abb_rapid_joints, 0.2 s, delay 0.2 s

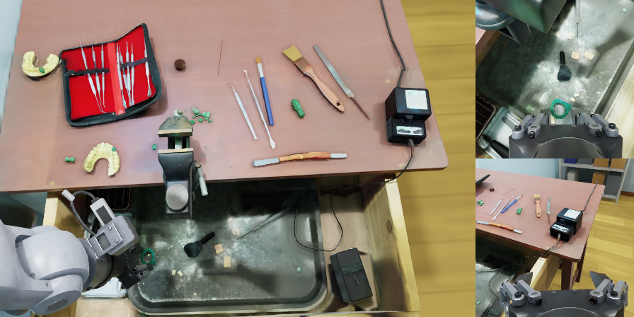R joints -132 49 109 121 50 -34 -55, 295 -450 106, 74 31 -60, 39 -92 0, 90. L joints -76 -67 142 -137 -110 5 -11, 289 144 -65, 16 -22 -96, -86 -51 -3, 32. Camera 169 -25 719, 38 -2 -93, -6 -100 0
T_ROB_R: MoveAbsJ [-132.1,49.2,108.8,121.3,50.0,-34.3,-55.5], vmax, fine, tool0;
T_ROB_R: g_MoveTo 89.8;
T_ROB_L: MoveAbsJ [-75.9,-67.2,142.1,-136.8,-109.8,5.3,-11.4], vmax, fine, tool0;
T_ROB_L: g_MoveTo 32.0;

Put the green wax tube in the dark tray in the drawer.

T_ROB_L: MoveAbsJ [-57.0,-66.4,141.1,-130.9,-104.5,-1.0,-20.4], vmax, fine, tool0;
T_ROB_L: g_MoveTo 0.0;
